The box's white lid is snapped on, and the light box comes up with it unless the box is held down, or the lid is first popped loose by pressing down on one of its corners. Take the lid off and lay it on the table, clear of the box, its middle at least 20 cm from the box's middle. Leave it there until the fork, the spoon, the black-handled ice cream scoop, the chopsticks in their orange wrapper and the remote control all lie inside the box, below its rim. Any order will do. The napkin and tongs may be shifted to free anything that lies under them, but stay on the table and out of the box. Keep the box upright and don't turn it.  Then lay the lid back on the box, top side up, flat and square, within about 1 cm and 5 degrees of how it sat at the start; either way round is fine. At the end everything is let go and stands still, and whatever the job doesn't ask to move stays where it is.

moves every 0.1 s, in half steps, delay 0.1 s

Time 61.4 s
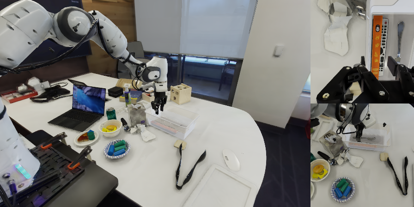C527 R506628461498600501562500578048e426502397

R487484476497496497500
R492486479497496497500
R494486480498496495500
R491490481
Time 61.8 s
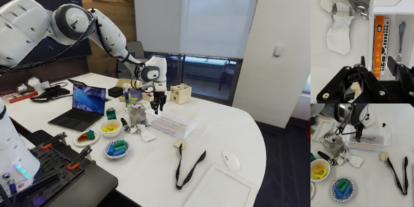C527 R505626461499600501562500578048e425500396

R489496482
R488502483
R492506490
R498508495
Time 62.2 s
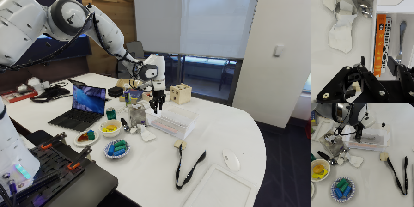C527 R504625459501600500561500579048e423497396

R502506501
R503504503
R505502504
R505502504
R505502504
R505502504
R505502504
R505502504
R505502504
R503502503
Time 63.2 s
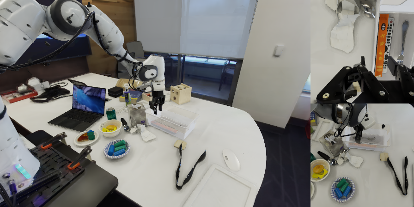C527 R503625458501600500561500579048e423497396

R503504503
R502504501
R502506501
R502506501
R502504501
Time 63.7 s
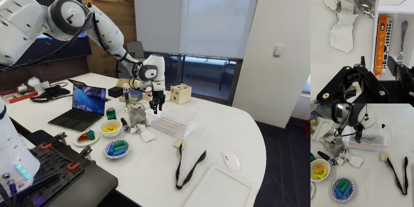C527 R504625458501600500561499579048e423497396

hold
hold
hold
hold
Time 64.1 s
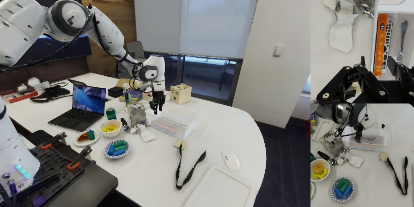C527 R504626458501600500561500579048e423498396

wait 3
R496498498
R496498498
R497514501
R497530501
R499554502
R502574505
R505572509
R508564512
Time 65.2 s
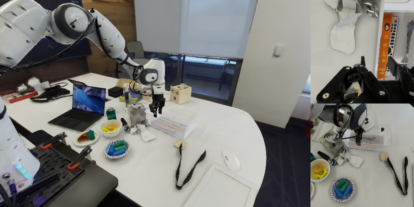C527 R503632457499600498561502579048e424501397

R509542515505502498460
R508522517505502498460
R508506517505502498460
R506500516507502499465
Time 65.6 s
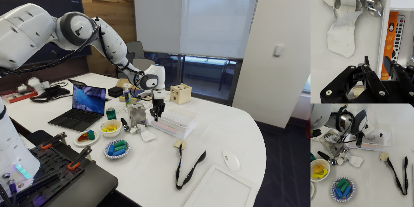C527 R503638457499600497560503580031e426506398

R504500515505502498474
R501504512505502498483
R500504509504502500492
R498506508504502500492
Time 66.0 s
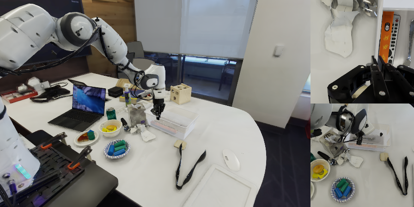C527 R504638458500600498561501580008e426506398

R497504505502502501493
R497504503
R497504501
R497504501
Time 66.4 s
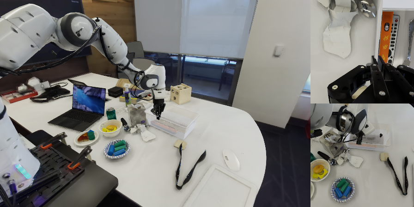C527 R504638459500600500561500579008e426506398

R497504501
R497504501
R497504501
R497504501
R497504501
R504504506500498500493
R510504511500496500493
R520504518500492500493
R529504522500488500493
R536504523499486502493
R539504520497484501493
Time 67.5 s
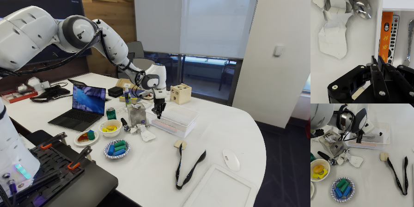C527 R506638462501600501560499580008e427509399

R542504519497484501493
R544504518496482498493
R542502515496482498493
R539502511496484498493
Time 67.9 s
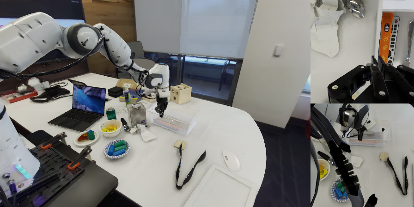C527 R510638466500600502557499582008e429514399

R530502503495486497493
R523502498495490497493
R517502492495490497493
R514502489495492497493
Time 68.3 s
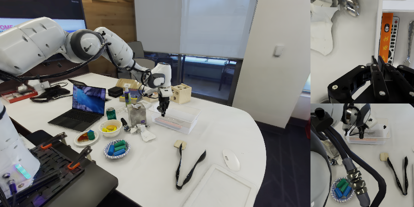C527 R513638468499600503554498584007e431518398

R512502488492492498493
R511502485492492498493
R511502485492492498493
R509504485495492497493
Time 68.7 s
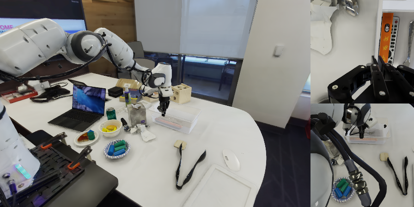C527 R513638468499600502554498584007e431519398

R507504485495494497493
R504502486
R501504487
R501504489
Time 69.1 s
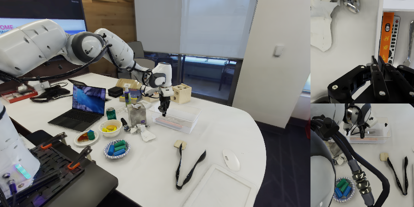C527 R514638468500600501551499586008e431520398

R501502489
R500502491
R500502491
R500502491
R499502493
R499502493
R499502493
R499502493
R499502493
R499502493
R500504487
R502504481
R501504483499502502537
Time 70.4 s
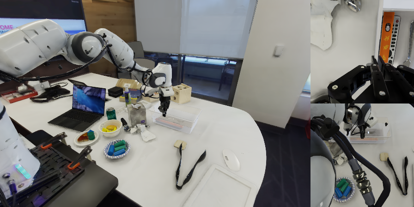C527 R515638468501600500550499586008e431520398

R501504483499502502537
R500504487500502500534
R500492500503502499525
R500464509503504499519
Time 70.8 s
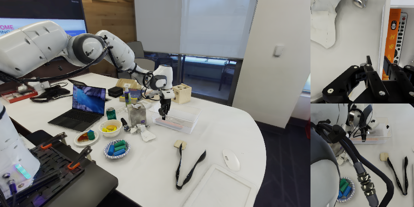C527 R515641464499600498550502587032e432521398

R501440516505506498510
R504400511505510498507
R503366503503514497506
R507374481503536499510
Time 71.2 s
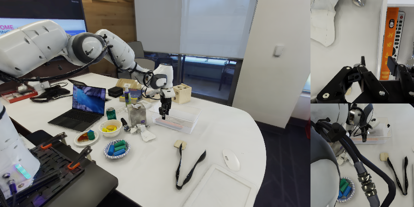C527 R516637464500600499550501587050e432519397

R508392460502558501506
R513432438501578503509
R517466426503590503505
R521488422505596503511
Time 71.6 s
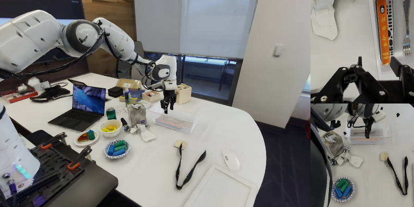C527 R522625458502600498569500572061e432511395

R525494421505598503506
R531494424508600502511
R538492427509600500506
R541492431510600498512
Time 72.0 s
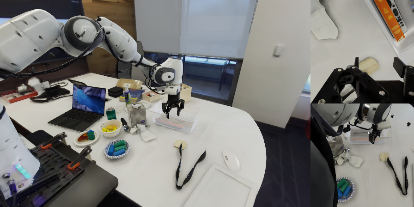C527 R527628444500600496593502536072e433510393

R545496432508600497506
R540506442509600495511
R539516450509600495505
R533546462509590495507
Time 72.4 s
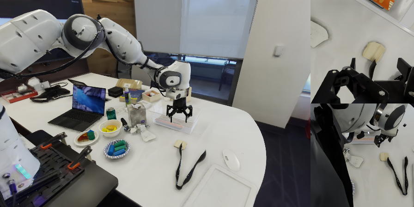C527 R534630431498600496600501491084e436511391

R533570471507578494500
R527586488507562494500
R526594505508548493500
R525572518508536493500
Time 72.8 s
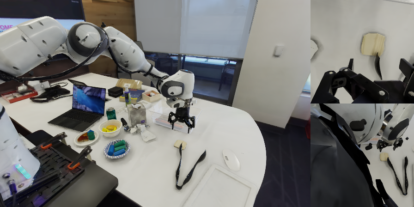C527 R535641423497600496591501459088e438517390

R525550527508528493500
R525518531510522493500
R525496531512516492500
R524482529512514492500
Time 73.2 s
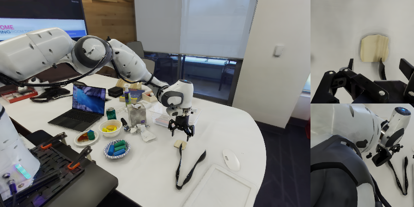C527 R535652422497600495587500451088e440526390

R523478526511514494500
R520478524511512494500
R518480524511512496500
R513484519509510495500
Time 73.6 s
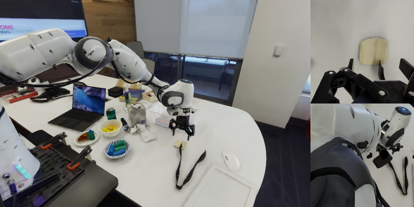C527 R537651424498600497586500449088e440527390

R508488510505508498500
R504492506
R499494502
R498496499
